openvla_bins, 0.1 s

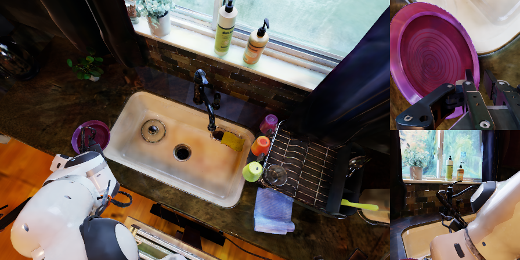R -478 119 892, -16 -17 97, 27 94 21, 21. Camera 912, 1 -33 -94

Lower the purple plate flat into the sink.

127 128 128 128 128 128 0
